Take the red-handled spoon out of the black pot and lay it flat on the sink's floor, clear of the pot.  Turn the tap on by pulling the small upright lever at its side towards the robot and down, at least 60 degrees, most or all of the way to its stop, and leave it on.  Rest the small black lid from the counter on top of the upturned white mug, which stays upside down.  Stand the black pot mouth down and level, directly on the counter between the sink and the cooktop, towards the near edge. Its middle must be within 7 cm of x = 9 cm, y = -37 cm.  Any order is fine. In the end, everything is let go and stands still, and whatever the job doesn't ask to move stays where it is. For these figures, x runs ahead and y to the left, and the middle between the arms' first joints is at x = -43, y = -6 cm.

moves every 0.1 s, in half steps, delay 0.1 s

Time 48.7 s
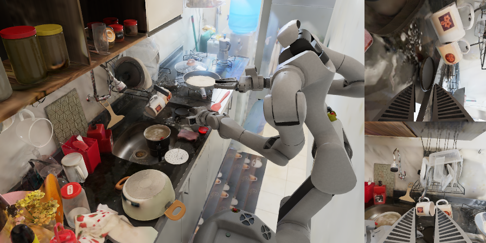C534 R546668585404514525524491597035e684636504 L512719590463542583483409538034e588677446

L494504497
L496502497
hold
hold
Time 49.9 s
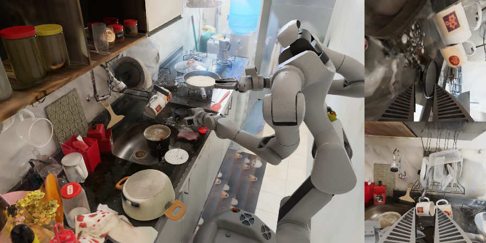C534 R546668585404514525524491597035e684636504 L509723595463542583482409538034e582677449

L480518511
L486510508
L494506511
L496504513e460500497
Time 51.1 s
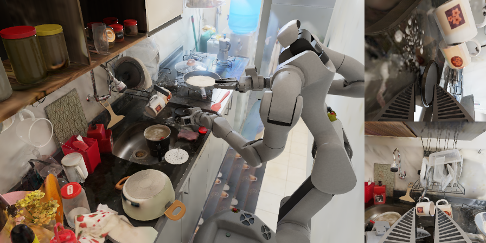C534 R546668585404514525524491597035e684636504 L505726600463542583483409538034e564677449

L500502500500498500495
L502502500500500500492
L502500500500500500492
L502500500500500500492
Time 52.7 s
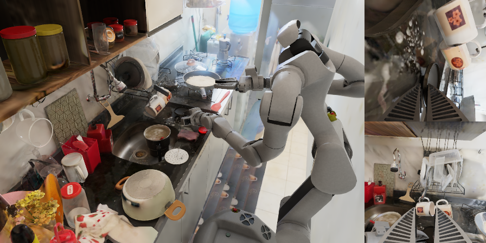C534 R546668585404514525524491597035e684636504 L505727600462542583483409538010e565677449

L500484488
L504464476
L508450467
L501436447500498500500e513512448
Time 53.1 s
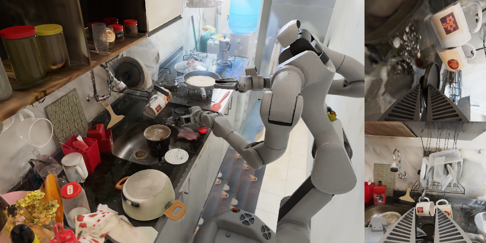C534 R546668585404514525524491597035e684636504 L505720596462542582483409538010e567678444

L494432430500494500500e519512440
L476434408500486502500
L470438395500482500500
L467442390500480500500
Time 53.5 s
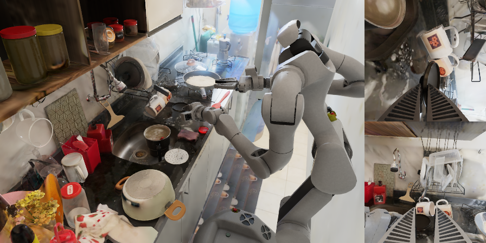C534 R546668585404514525524491597035e684636504 L502708582457542580481409537010e571680435

L463444390500480500500
L459450389500480500500
L455452388500482500500e550496458
L449460389500482500500e546494461
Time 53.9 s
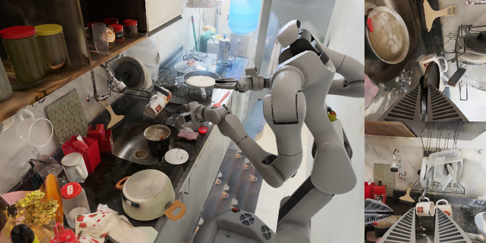C534 R546668585404514525524491597035e684636504 L493697559446542573475409534010e579680425

L450466394500484500500
L444472392500486500500
L440474394500486502500
R488502498 L440476394500486502500e516492468
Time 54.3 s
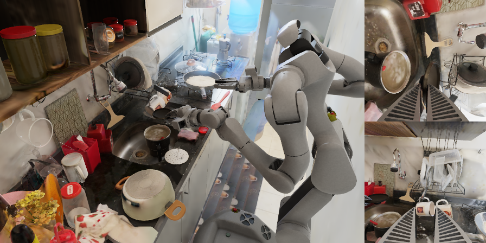C534 R546668585404514525524491597035e684636504 L480690536437542566471409530010e585679416

R478502498502498502500 L440478394500486502500e515492472
R448504493504496503500 L441476396500488500500
R425506489505494505500 L439476396498488500500
R403506487505492507500 L437474395498486502500
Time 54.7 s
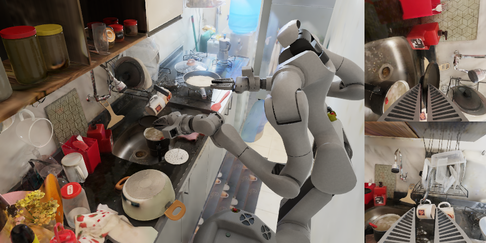C534 R539668584403512523522490597035e682642507 L466686513431542558467409527010e586677409

R392506489507490507500 L435474399500486502500
R386502488507490507500 L434476401500488502500
R384502487507490507500 L432478403500488502500
R384502487507490507500 L432482404498488502500
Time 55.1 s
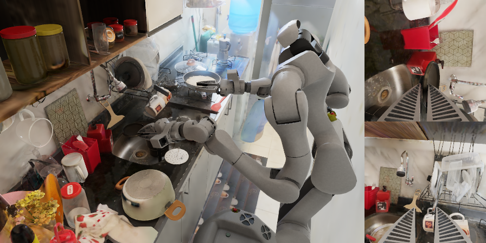C534 R518670581402506517516487598035e671658517 L452681491425542550465409523010e583676404

R386502490507492507500 L431486406498488502500
R386500490509492508500 L429488410500490502500
R386500490509492508500 L426494414500490502500e457480456
R386498492507492507500 L425498418498490502500e454476453
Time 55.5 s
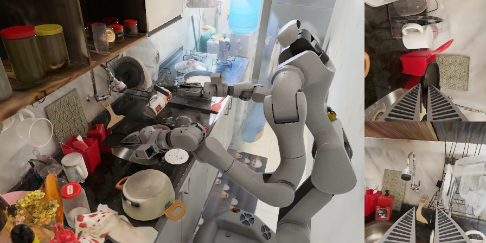C534 R495671578401501510510484598035e655671527 L438679471420542544463409520010e577674399

R387496494507492507500 L422500413498488502500
R389494494505494507500 L422498425500490502500
R393492495505494507500 L424500438500492502500e450478473
R395488497505496505500 L427500463e443476476
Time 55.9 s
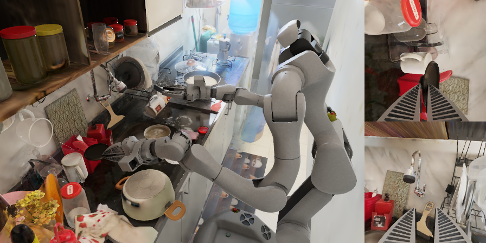C534 R474673576400497505505481598035e636678534 L423680455417542537461409517010e568671393

R397488498503498505500 L430502473498494500500
R398488500 L434500496
R400488502502498502500 L432500506
R402486503 L432500514e438482503
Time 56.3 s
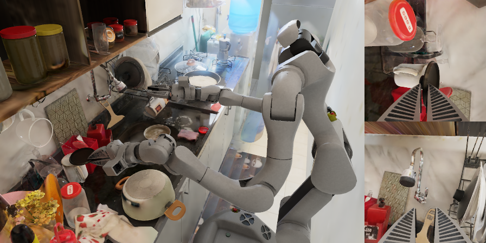C534 R454672576400495503504479598035e617680539 L410682452417543535460410517010e557668391

R402486501 L433498521e438478503
R411484498 L440496516
R421482500 L447494515
R445486500 L462494509
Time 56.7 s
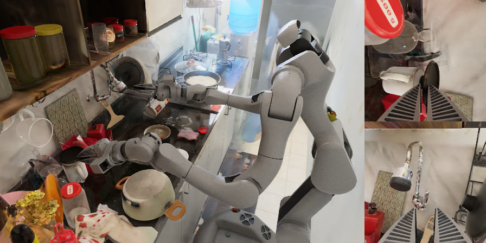C534 R436672576400495502503479598035e601679541 L398684457417543535460410517010e546665393

R466488498 L475494506
R482496497 L487496502
R493498495 L494496499
R497498493 L498496500
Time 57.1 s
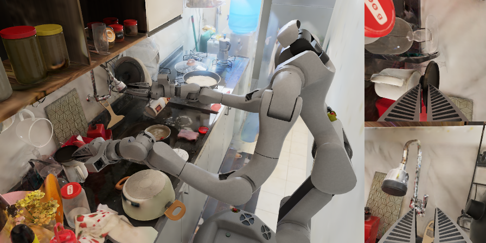C534 R430670577400495502503479598035e594677542 L394683458417543535460410516010e542664395

R499498494
R499500494
R499500494
R499498496
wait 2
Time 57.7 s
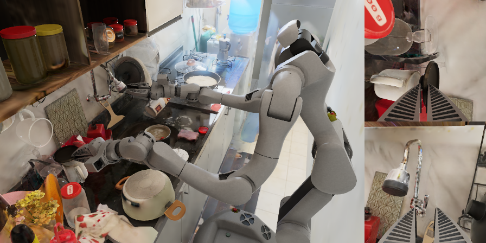C534 R429670576400495502503479598035e594677542 L394683458416543534461410517010e542664395

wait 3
L501504508
L501508514
L501508514
L501508508
L499508506
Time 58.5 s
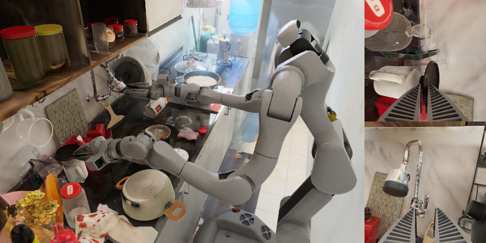C534 R429670576400495502503479598035e594677542 L394684461416542535461409517010e542665396

L499510506
L499508504
L500510500e499494492
L500512498e500494490
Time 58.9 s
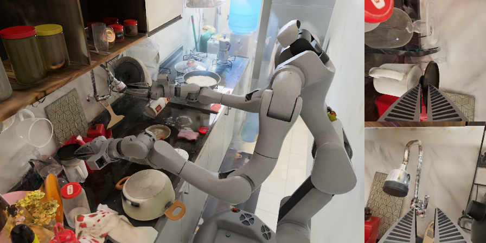C534 R429670576400494502503479598035e594677542 L394685463416542535462409517009e542665397

L501514494
L501512496
L501508496
L501506496500498500516
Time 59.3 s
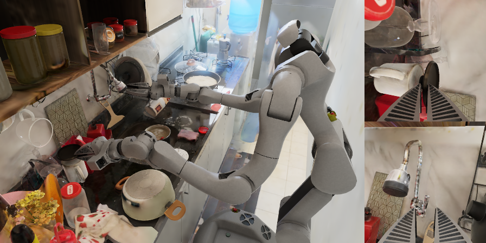C534 R429670576400494502503479598035e594677542 L394686463416542535462409517009e542664396

L501506496500498500516
L501506496500498498510
L501504496
L500502498
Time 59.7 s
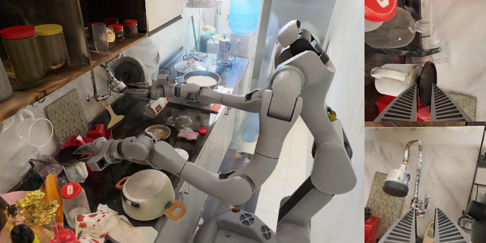C534 R429670576400494502503479598035e593676542 L394686462416542534461409517024e542664396

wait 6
R471500501 L517494495
R443498502 L533488488
R430490504 L552488481
R430486506 L565486479
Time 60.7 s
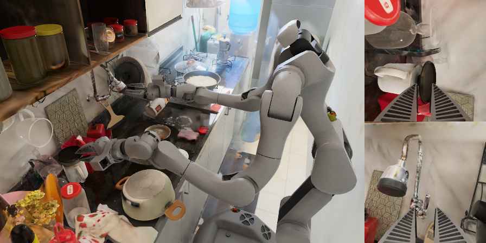C534 R422671576400496502503479598035e588674542 L398684460416542534461409517024e545665394

R455486504 L545496488
R467486502 L548496490500502500500
R465494500 L561490487498502502500e549490462
R464494500 L565492487e550486458
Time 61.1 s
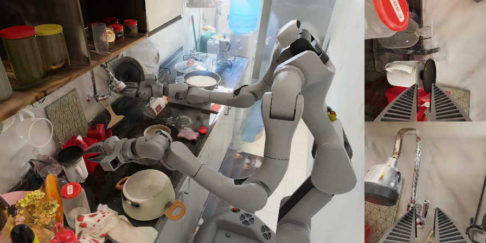C534 R412670577400495502503479598035e577669543 L411681457416541535462409517024e555665388

R465490502 L568496496491508503500
R465490502 L572500507487516506500
R480492500 L549504511491512504500
R480492500 L545510518489514506500
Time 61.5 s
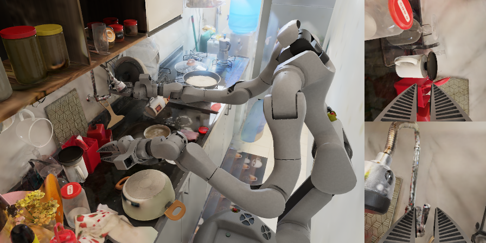C534 R407669577400495502503479598035e571665544 L421680457417541537465409523024e564662382

R473496501 L554506526482520509500
R480494488 L561510531477526512500e526462456
R494494477 L560512537476528512500e522460457
R509504471 L562518538474528512500
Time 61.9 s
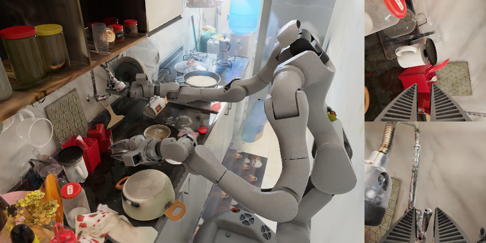C534 R403668575400494502504479598035e568662543 L433681463420540545477411540024e570657375

R518514469 L560514539475528514500
R520522465 L560516539475528514506
R520530465 L560516539476528512506
R517538471 L562516540476528512500
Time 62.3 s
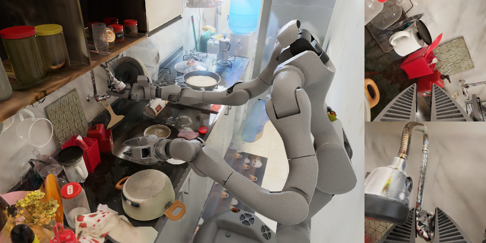C534 R406670570400494503504479598035e571665541 L444683470425541552495418557029e572651369

R515540474 L562514540476528512500
R509528483 L538510525484518507500
R506528487 L533510522487516506500
R506528489 L536510525484518507500
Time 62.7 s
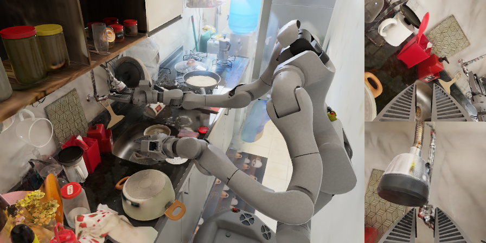C534 R408674568400494503504479598035e573667539 L452684475430543557507425565029e572646366

R506528489 L538508525484518509500
R505520493 L523506516491512506500
R503514494 L520506514493510503500
R503512496 L520506512491510503500
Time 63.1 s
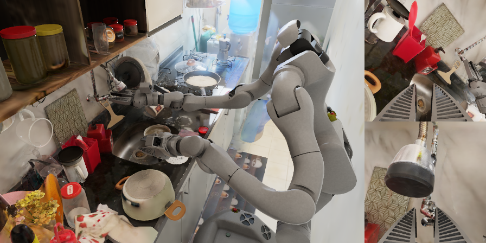C534 R408676567400494502504479598035e573667539 L457686479433544560517431570029e572643364

R503510496 L520506512491510504500
R503508496 L518506511493508505500
R503508496 L516506511493508503500
R501506496 L516506511494508501500
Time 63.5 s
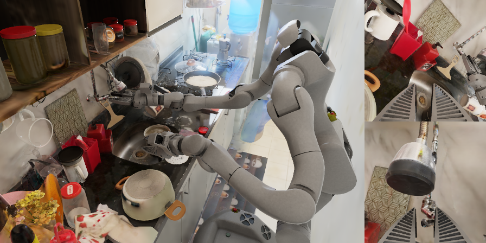C534 R408677567400494502504479598035e573667539 L460686481435545561522434572029e571642364

R500504498 L513504508493506503500
L513504506495506503500
L513506506496506501500
L509504506496504501500
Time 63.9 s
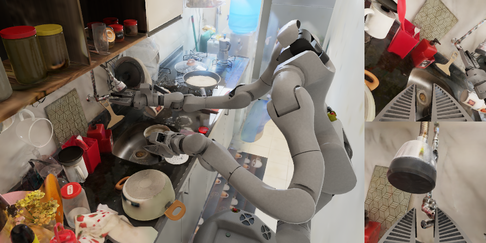C534 R408677566400494502504479598035e573667539 L462686483436546562525436573029e570641363

L506502503
L504502501
hold
hold
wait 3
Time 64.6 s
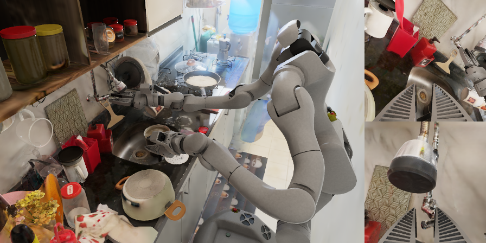C534 R408678566400494502503479598035e573667538 L463687483437546562526438574029e570640363

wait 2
R504496501
R508490503
R523486508500504498500
R538484513
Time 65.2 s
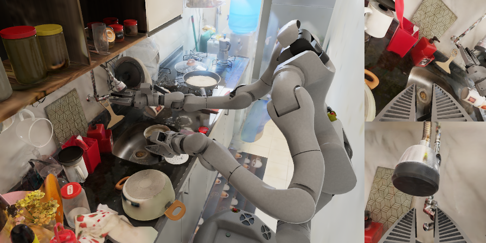C534 R409676565400494501503479598035e575668538 L463687483437547562526438574029e570640363

R569494514494506497500
R590502510493508495500
R601510504491508494500
R601510506491508494500
